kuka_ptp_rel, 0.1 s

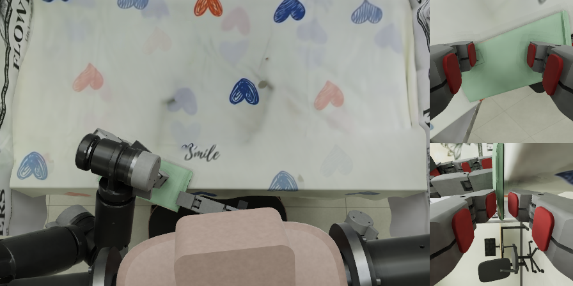R joints -130 103 -110 82 99 -49 126, 182 90 4, 43 90 -4, -3 -3 -100, 24. L joints -101 -122 -55 111 -156 130 22, 270 165 21, 9 -9 -99, -75 -66 -1, 90. Camera 81 16 1173, 19 -2 -98, -11 -99 0

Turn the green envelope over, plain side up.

R: PTP_REL {A1 0.06, A2 0.09, A3 -0.06, A4 -0.12, A5 -0.10, A6 0.10, A7 -0.10}
R: GRIP(23.6)
L: GRIP(89.3)
